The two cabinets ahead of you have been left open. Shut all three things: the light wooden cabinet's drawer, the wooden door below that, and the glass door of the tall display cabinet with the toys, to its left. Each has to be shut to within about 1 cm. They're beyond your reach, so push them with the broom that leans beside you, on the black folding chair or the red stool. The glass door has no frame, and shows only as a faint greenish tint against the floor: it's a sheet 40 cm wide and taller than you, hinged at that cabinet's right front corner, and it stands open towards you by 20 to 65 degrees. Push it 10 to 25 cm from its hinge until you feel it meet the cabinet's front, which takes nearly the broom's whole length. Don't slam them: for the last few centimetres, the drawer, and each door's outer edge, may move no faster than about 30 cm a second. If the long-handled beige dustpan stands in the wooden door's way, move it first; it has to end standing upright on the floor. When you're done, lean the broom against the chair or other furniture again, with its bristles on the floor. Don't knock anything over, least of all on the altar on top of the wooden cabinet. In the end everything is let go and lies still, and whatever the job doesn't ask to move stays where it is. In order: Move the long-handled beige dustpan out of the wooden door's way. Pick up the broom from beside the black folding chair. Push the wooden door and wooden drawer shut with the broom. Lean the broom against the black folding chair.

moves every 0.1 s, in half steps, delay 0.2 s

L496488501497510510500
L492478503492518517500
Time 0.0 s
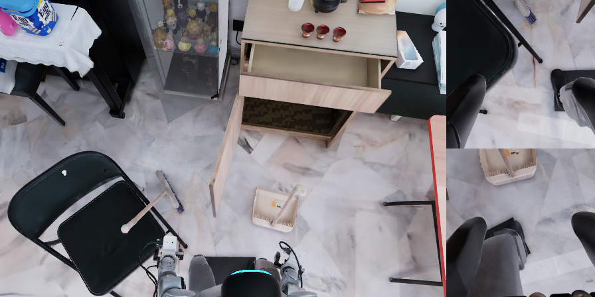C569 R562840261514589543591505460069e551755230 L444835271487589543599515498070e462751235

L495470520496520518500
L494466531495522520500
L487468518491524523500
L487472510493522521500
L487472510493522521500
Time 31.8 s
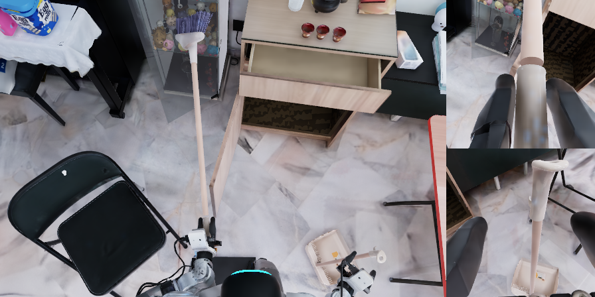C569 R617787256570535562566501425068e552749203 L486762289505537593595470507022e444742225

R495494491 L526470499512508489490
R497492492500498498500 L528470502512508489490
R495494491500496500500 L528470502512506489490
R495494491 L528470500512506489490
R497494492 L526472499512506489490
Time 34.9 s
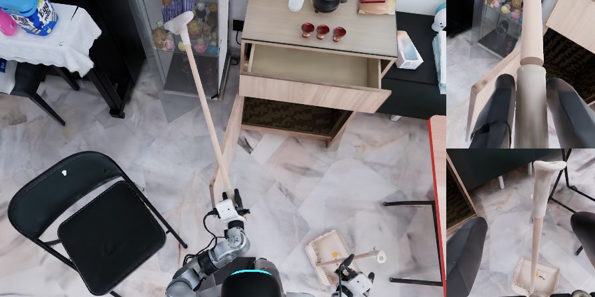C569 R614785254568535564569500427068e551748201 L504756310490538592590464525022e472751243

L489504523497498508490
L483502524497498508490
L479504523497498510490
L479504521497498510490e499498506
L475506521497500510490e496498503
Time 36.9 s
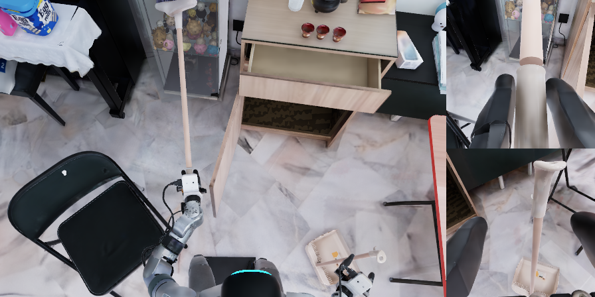C569 R614785254568535564569500427068e551748201 L468763330486541590599503514022e452742248

L419476535500504512490
L433474531501502510490
L433468535503502510490
L430460539505504511490
L441458534507500507490
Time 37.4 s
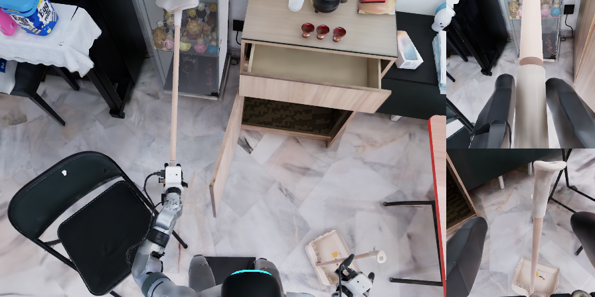C569 R614785254568535564569500427068e551748201 L454763335488544589599515506022e446735250

L447456531507500505490
L450454530507500505490
L445448531509500505490
L460454525510498501490
L466452526510500501490
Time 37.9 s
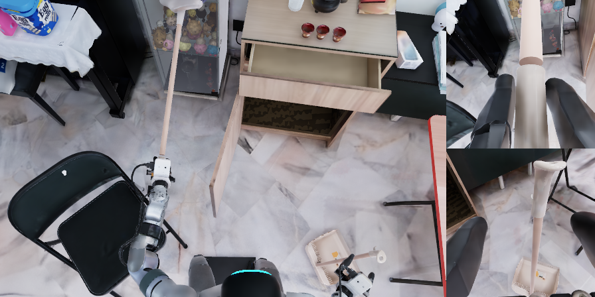C569 R614785254568535564569500427068e551748201 L445760340490546588597523499022e445730254

L468444530510502501490
L466442530510504501490
L468444526510504499490
L482444526514500498490
L495444526517498494490
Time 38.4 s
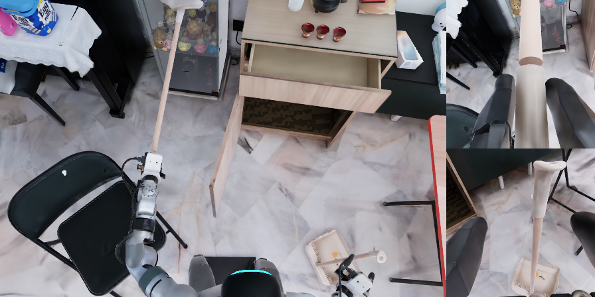C569 R614785254568535564569500427068e551748201 L438758342491549587596528494022e444727256

L503444525519498492490
L505444525519498492490
L505444525519498492490
L505444525519498492490
L505444525519498492490
L505444525519498492490
Re522486485 L505444525519498492490
Re546472474 L505444525519498492490
R496502501e564462474 L505444525519498492490
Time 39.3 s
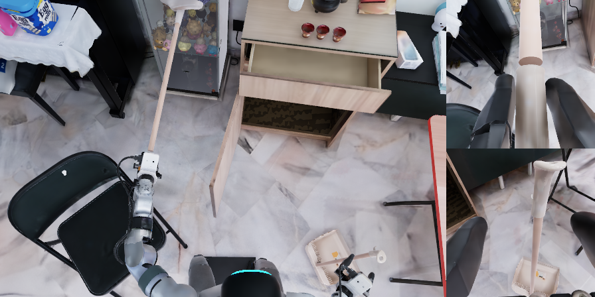C569 R615785254568535564569500427068e552747200 L436758342491550586595529492022e444725257

R494506501e567462485 L505444525519498492490
R497506496e573458494 L505444525519498492490
R500508488e578454502 L505444525519498492490
R503508480e577456512 L505444525519498492490
R505510476494504501500 L505444525519498492490
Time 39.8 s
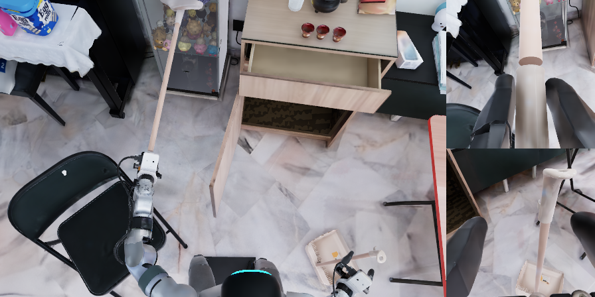C569 R614784257566533567570502429068e563742197 L436758342491550586595529492022e444725257

R507510475494504499500 L505444525519498492490
R511504481494504497500 L505444525519498492490
R512498489495502495500 L505444525519498492490
R505498495 L505444525519498492490
R503498496 L505444525519498492490
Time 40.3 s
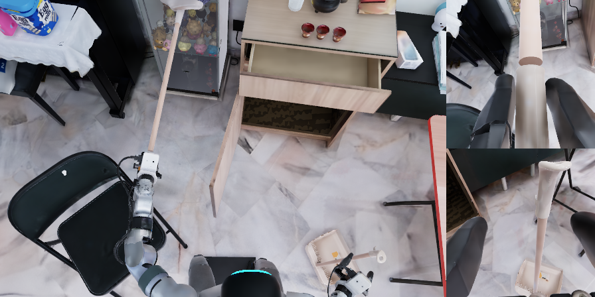C569 R614785255567534566569502428068e570738198 L436758342491550586595529492022e444725257

L505444525519498492490
L505444525519498492490
L505444525519498492490
L505444525519498492490
L504454517517498494490
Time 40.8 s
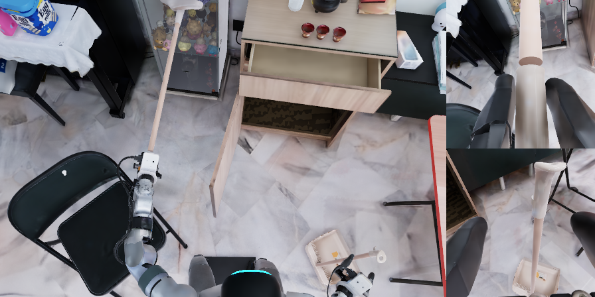C569 R614785254568534565569501428068e572737198 L436758342491550586595529492022e444725257

L503464510515498494490
L501472504513498496490
L499486496507496495490
L495496491503496494490
L487486494506492497490
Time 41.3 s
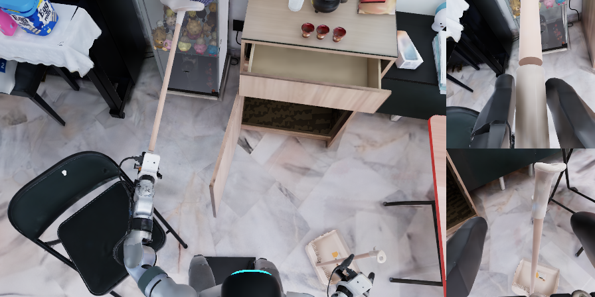C569 R614785254568534565569500428068e572736198 L437758341492549587595531491022e444726256

L479472493511490495490
L477462489515490496490
L480460485515490494490
L482458485517492494490
L482456487517492494490
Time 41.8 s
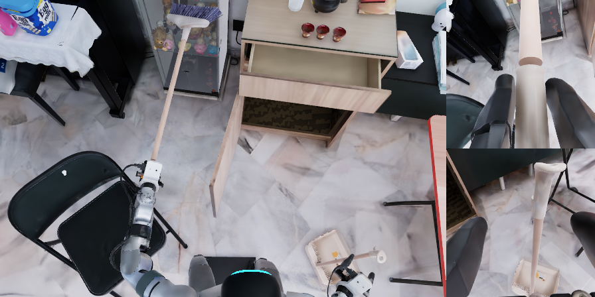C569 R614785254568534565569500428068e572736198 L437764335493554584594531488021e441727251

L482454496517490494490
L488458500524492487490
L490464501528492484490
L488468498533494482490
L487462504530494484490
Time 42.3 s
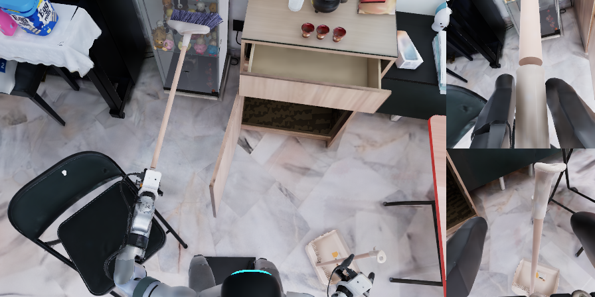C569 R614785254568534565569500428068e572736198 L437766328495553584595529488021e438728245

L492458503533494482490
L492460499533494482490
L493464495531494482490
L491464495531492482490
L490462497530492484490
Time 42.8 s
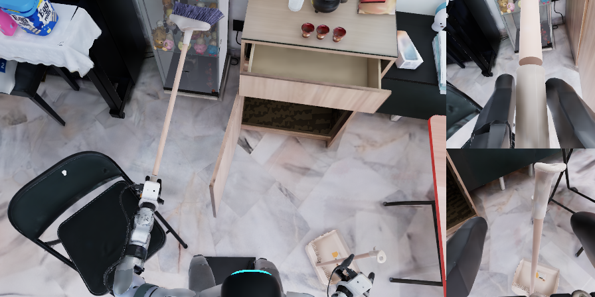C569 R614785254568534565569500428068e572736198 L439769323501545589597521488021e437731239

L493460495528494484490
L493460495528494486490
L495464491528496486490
L495466491526496485490
L491464489526494485490
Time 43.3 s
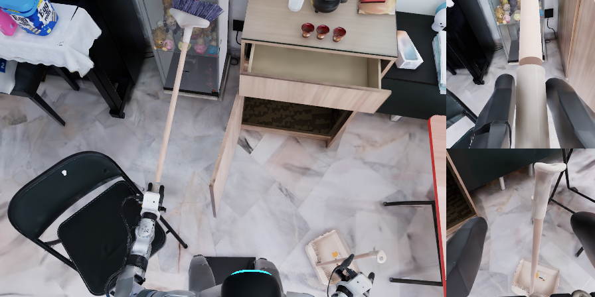C569 R614785254568534565569500428068e572736198 L442771318506536593598513488021e438734233

L489466490526494487490
L491468491524494489490
L493466491523496491490
L495468489521496491490
L498472488522496489490
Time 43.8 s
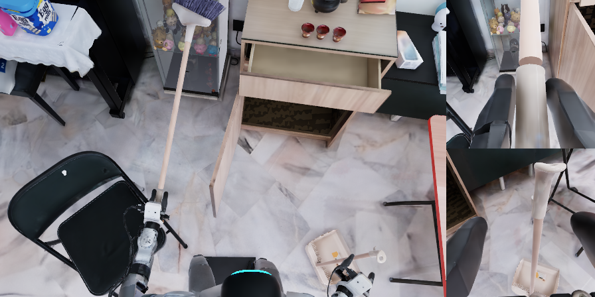C569 R614785254568534565569500428068e572736198 L445771313512527596599507486021e439737228

L496472487522494489490
L496470485522496489490
L496472485519496490490
L498476486517496490490
L498480486517496490490
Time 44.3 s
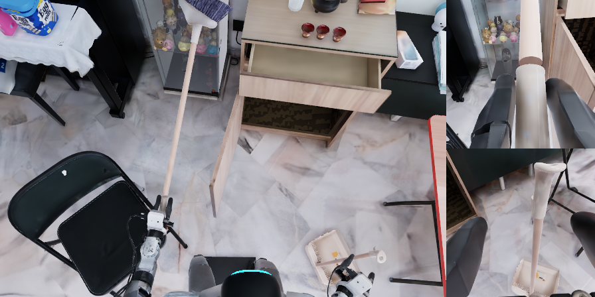C569 R614785254568534565569500428068e572736198 L450771308517519597598502482021e441739224

L500480484517496490490
L500480484517496492490
L502480482515498492490
L502484482513498492490
L502486482513498492490
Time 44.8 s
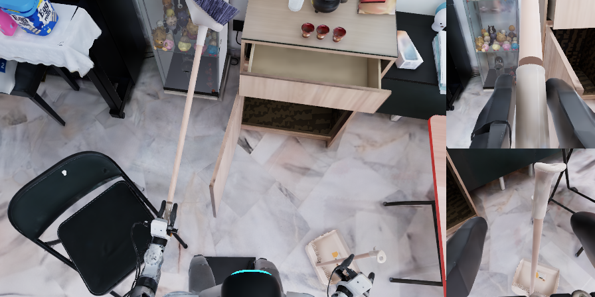C569 R614785254568534565569500428068e572736198 L455770303521511597598499479021e443741221

L498486486513496494490
R497494506 L500484486513496494490
R492486511502500502500 L504486486511498493490
R490482515 L508488487511500493490
R488480517504500503500 L508490485509500493490
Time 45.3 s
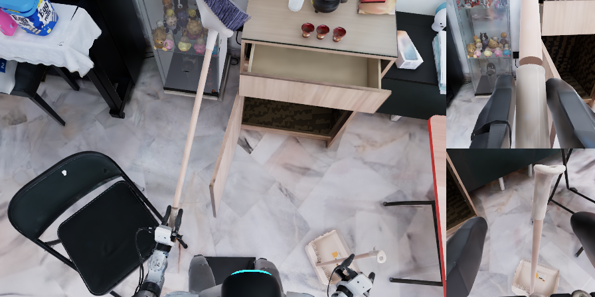C569 R614784255568534565569500427068e572736198 L460770299526505596596497474021e445742219

R490480517 L508490485509500493490
R490480517504500503500 L508490485509500493490
R490480517 L508490485509500493490
R490482515504500501500 L506490487509498493490
R490480517 L507492491507500495490
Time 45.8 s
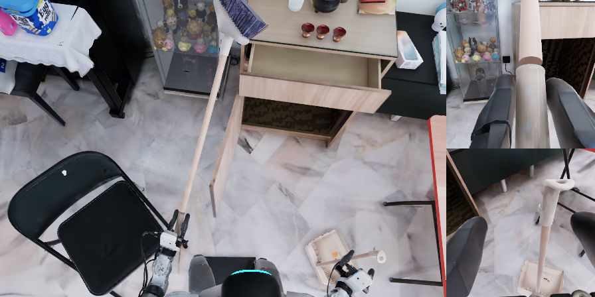C569 R612780257568534565568503427068e574734197 L466770295533501594594496467021e447743218

R490478517504498501500 L509494493507500495490
R489476519 L513496494505502495490
R489476519504500503500 L517496494505502495490
R489476519 L515494494505502495490
R489476519506500503500 L515494494505502495490
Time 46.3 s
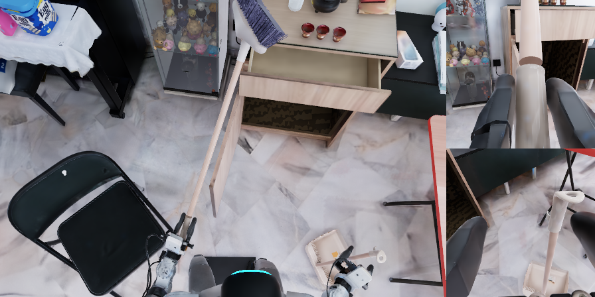C569 R611776260568534565568505427068e575732197 L472771292539499592592496461021e449745217

R489476519 L515494496505502495490
R492484513 L508494499505500495490
R494484513 L508494501505500495490
R492482515504502501500 L512496504503500494490
R490476517 L516498504501500494490
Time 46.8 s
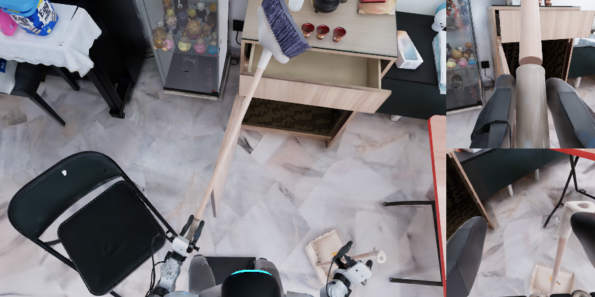C569 R609772264567533566568508427068e577730197 L479771290546498589588496453021e450746217

R489476519506500501500 L520500505501502494490
R489474521 L520502505499502496490
R489474519504500501500 L519504507499502496490
R489472521 L520502505499502494490
R492478517504500501500 L513500506499500494490
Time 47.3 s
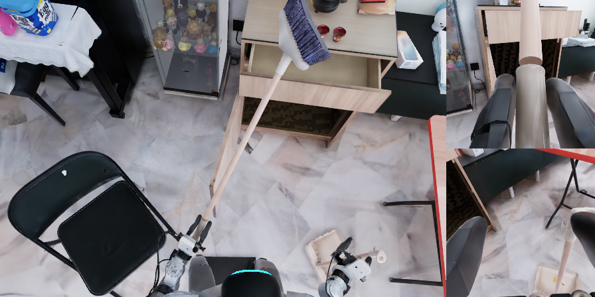C569 R607768266568533566567510426068e578729198 L485772290553498585585496447021e451747219

R492480517506500501500 L513498508499500494490
R491480519506500503500 L517500510499500494490
R489476523506500503500 L521502509497502494490
R489476523 L521502509497502496490
R489476521506500501500 L523504509497502496490
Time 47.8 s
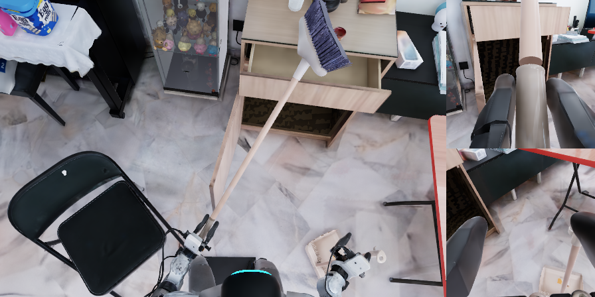C569 R605764269568532566566512426068e579728199 L492774290558499581581496442021e453748221

R489476521506500501500 L525504509497504496490
R489476523506500501500 L523500511497502494490
R489480519 L517496510499500494490
R489482519506500503500 L517498510497500494490
R489482521506500503500 L519500511497500494490
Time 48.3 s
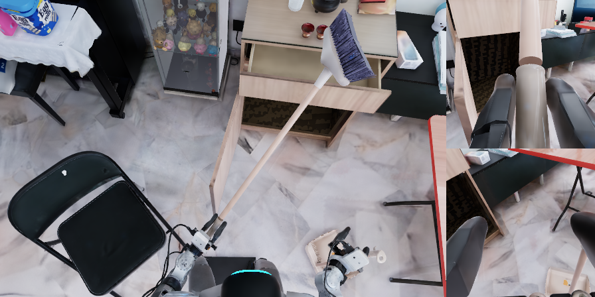C569 R603759273568531566566514426068e581729201 L499776291565503576576496435021e454749224

R487480524506500501500 L524500513497502494490
R487480524506500501500 L525500511497502494490
R487482524 L527500512495502495490
R485482524506500501500 L527500510495502495490
R485482524 L527500512495502495490
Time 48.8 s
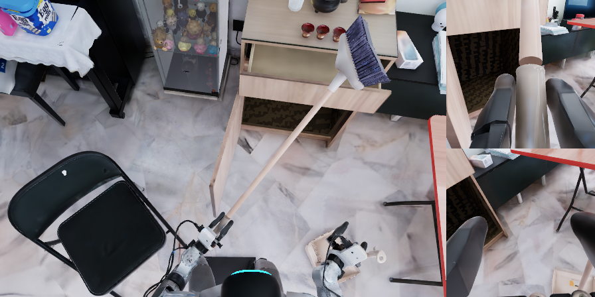C569 R601757277568531566564517425068e581730204 L505777292569505572572495431021e456750227

R487484520506500503500 L522494513497502492490
R487488520 L522492513497502492490
R485488522 L524494513497502492490
R483490524506500503500 L528496514495500493490
R483490524506500503500 L528496514495500493490
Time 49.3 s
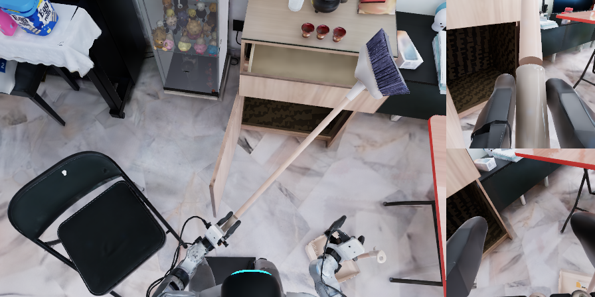C569 R599754281568530566564520426068e582732208 L511779293574509566567495426021e458751230

R484490526506500503500 L528496514495502495490
R484488526 L530494514495502493490
R485490524506500501500 L533494512495502493490
R487492520 L527494512495502493490
R487492520506500501500 L527492512495502493490
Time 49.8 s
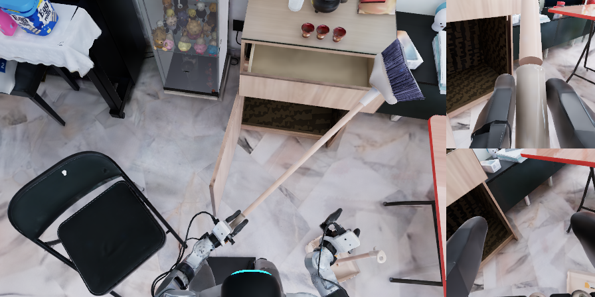C569 R595752286568530567563523426068e582735213 L518780294578513562563493423021e461751233

R487492522506500501500 L531492512495502493490
R484492526506502501500 L535490513495502493490
R484490526506502501500 L535488513495502493490
R484492526 L535490511495502493490
R485492524506500501500 L535490511495502493490
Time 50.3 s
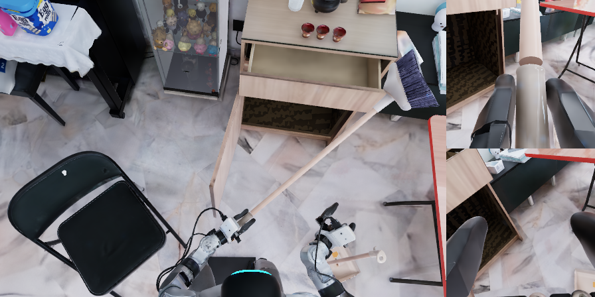C569 R592751291568529567562526426068e581738217 L524782295581516557558491419021e464751237

R484492526506500501500 L535488513495504493490
R487490522506500501500 L531488512495502493490
R485490524506500501500 L533486508493502493490
R484490528508500501500e477524523 L535486509493502493490
R482490532508500501500e474526527 L539484513493502493490
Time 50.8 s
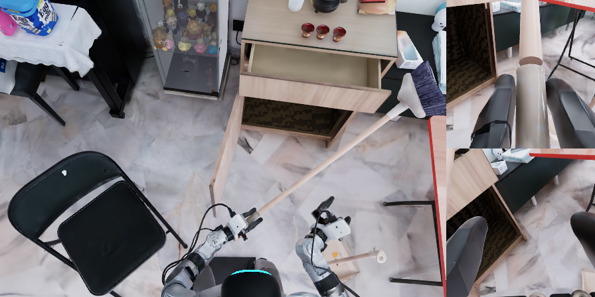C569 R590751295568528568561529426068e579741223 L531783296584520551554490416021e467751241

R484486530508500499500 L539482511493502491490
R486484530508500499500 L537482511493502491490
R484488528506500501500 L535482511493500491490
R484490526 L533482508495500491490
R487490518506500499500 L525482507495500491490
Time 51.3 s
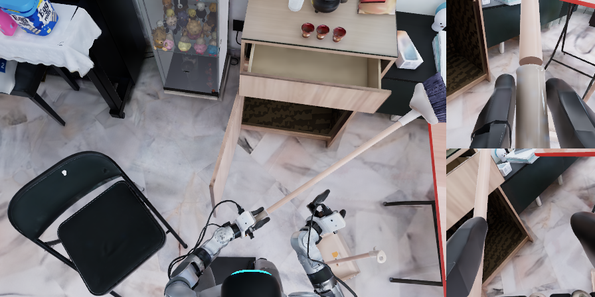C569 R586750301568527568560532427068e575745228 L538783296585525546549488414021e471751244

R487490518506500501500e478514515 L521480509497498490490
R485488520506500501500e476516517 L519478509497498490490
R487484522508500499500 L519476509497498490490
R489482521506500499500 L519474509497498490490
R489484521506500499500 L521476507498498488490
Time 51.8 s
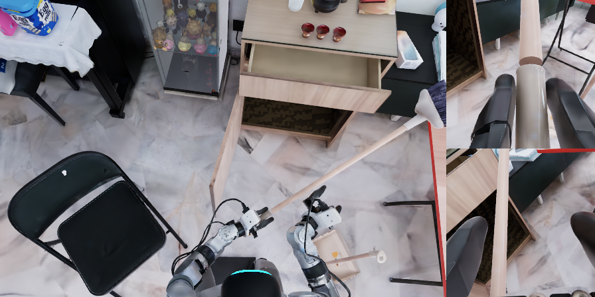C569 R584751304568528568559534427068e572747231 L541784296586528543548487413021e473750246

R487486518506498501500 L521474507498498488490
R488490517506498501500 L521470507500498486490
R488488517506498501500 L519470509500496488490
R488486517508498501500e478510513 L517472508498496488490
R488486517508498501500e478510511 L517474508498496488490
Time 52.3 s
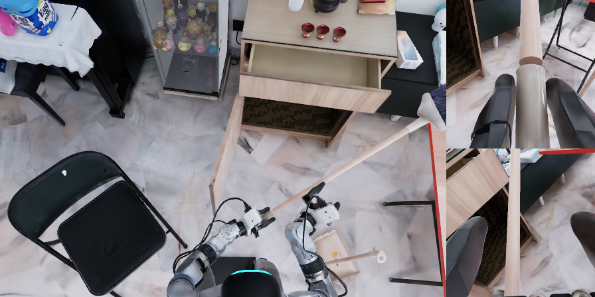C569 R583750306568527568559534427068e570748233 L542784296586529541546487412021e474750247

R490484517506500499500 L517474508498496488490
R492484517506500497500 L519472509500498486490
R490486515 L519472509500498488490
R488486515 L517474506500498488490
R486484516506498501500 L517472508500496488490
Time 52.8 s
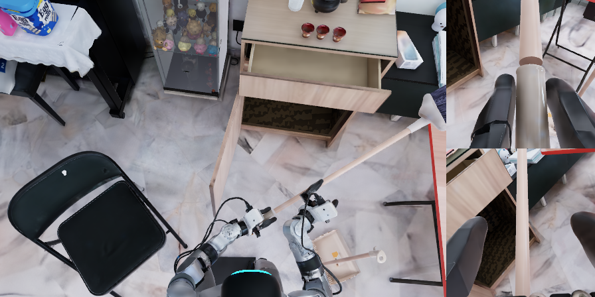C569 R582750308569526568558535427068e567749235 L543784296586530541546486412021e475749247

R486486516506498501500 L519472509500496488490
R488488517506498501500 L519472509500498488490
R486486516506498501500e480506511 L519472507500498488490
R488486515508498501500e483506510 L515474506498498488490
R492484511506498501500 L515476506498496488490
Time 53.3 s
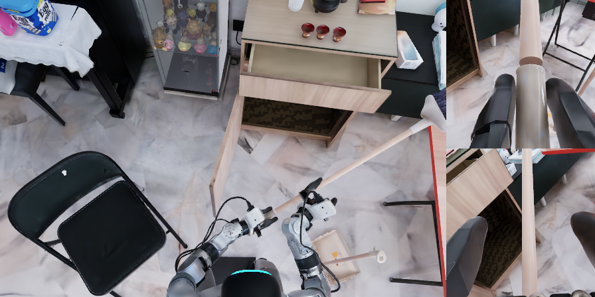C569 R581750310569526568558536427068e566750236 L544784297587530540545486412021e476749248

R495484509506498499500 L513474506500496488490
R493484509506498499500 L513472508500496486490
R491484509506498499500 L511476510502496488490
R493488505 L507482507501498492490
R494494503 L504492503
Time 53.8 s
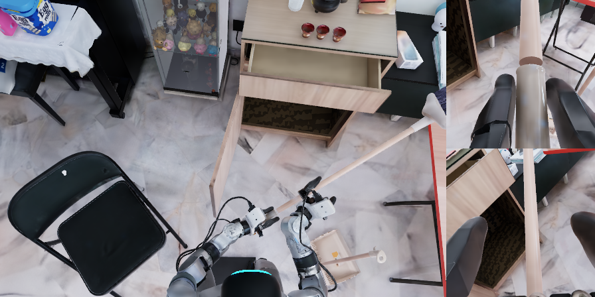C569 R581749311569525568558537428068e565750237 L546782297587528540546484413021e476749248

R496496501
R498496502 L498506500
L498504500
hold
hold
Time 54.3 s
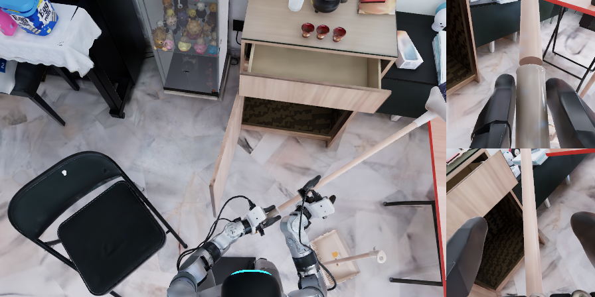C569 R580748311568524569559538428068e564750238 L547781297588526541546483413021e477749248

hold
R499510506
R500520512498500502500
R502530516
R502534514
R502534514
R502530514
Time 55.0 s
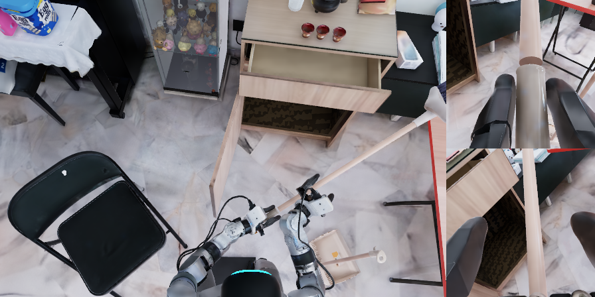C569 R580751313568525569558539429068e563751239 L546781297588526541546483413021e477749248

R502530514498500500495
R502532514498500502495
R502532516
R504532517
R505524509
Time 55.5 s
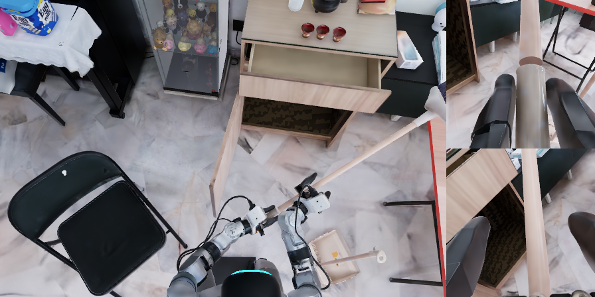C569 R580757317568526569558539428064e560751240 L546781297588526541546483413021e477749248

R505524509498500500495
R502526512498500500495
R502526512
R503520508498500500494
R503516506498500500495
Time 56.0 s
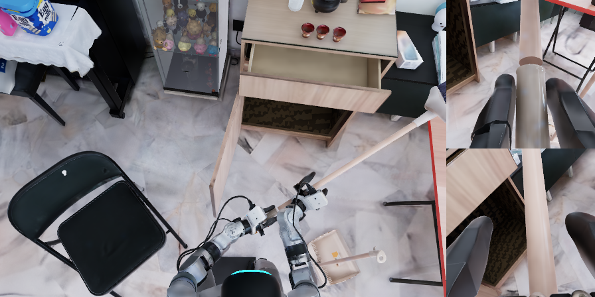C569 R580763320567527569558539428059e558751243 L546781297588526541546483413021e477749248

R501510504498500500460
R500506502498500500460
R502504500498500500460
R500502502500498500478 L503496496
R500502502500498500482 L505498495
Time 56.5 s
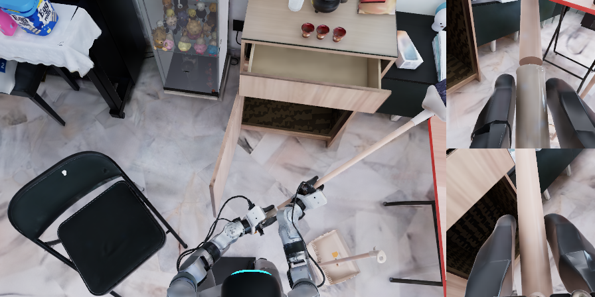C569 R580765321568528568557538428020e557751244 L546781298587526542547482413021e477749248

R500502502500500500482 L504498497
R500502500500500500482 L505498495
L505498495502502500540
L504496497502502498540
L500510498497500504530
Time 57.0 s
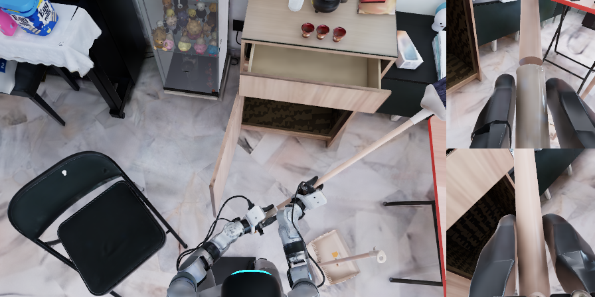C569 R580766321567528569558538428018e557751244 L546780298587525542546483413025e477749248

R499486506504498497490 L483538504490496513510
R499484506504498497490 L481534504492494511500
R499486504504498497490 L487520504495496507500
R501488504 L494512503
R502492502 L484504496498500502510
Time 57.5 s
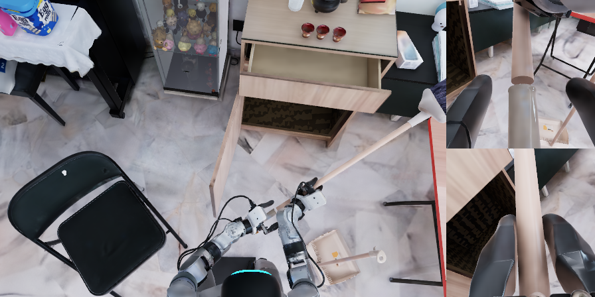C569 R580767320567530568557537427018e557751244 L547779297588523541545483412059e477749248

R502496500 L477496491500500500510
L476486485502500498505
L484484486
L482484485
L478486485
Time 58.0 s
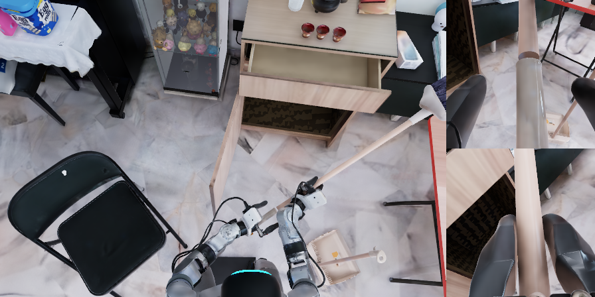C569 R580766321567528569558538428018e557751244 L542780296587526541546483413069e472750246

L476486485
L478484485
L476484485
L474486486
L476486487
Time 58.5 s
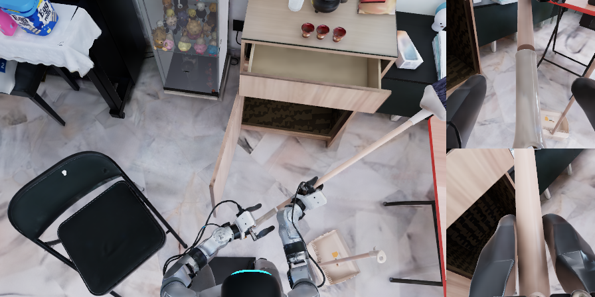C569 R580766321567528569558538428018e557751244 L537778293588525541546484412069e465750243

L481488491
L483488492
L479490493
L479490493
L483488494
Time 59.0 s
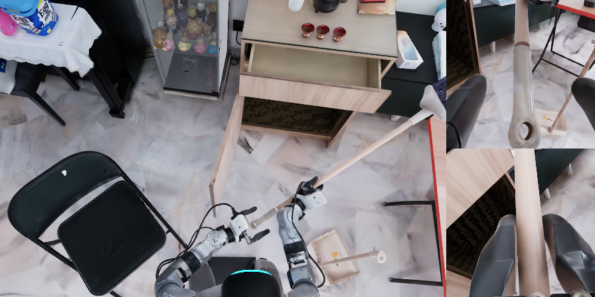C569 R580766321567528569558538428018e557751244 L532776290588525541545484412069e460750240

L485490494
L485492494
L487492494
L486492496
L488492496
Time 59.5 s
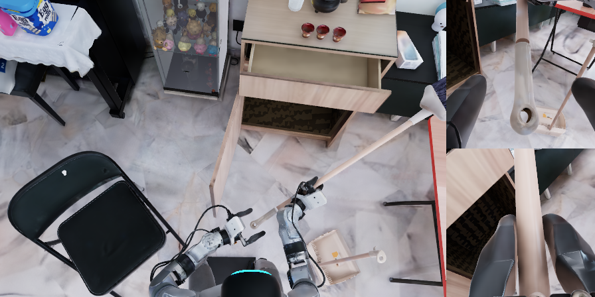C569 R580766321567528569558538428018e557751244 L529775288588525541545484412069e457749238

L488494496
L488494496
L488496496
L490494497
L490492499
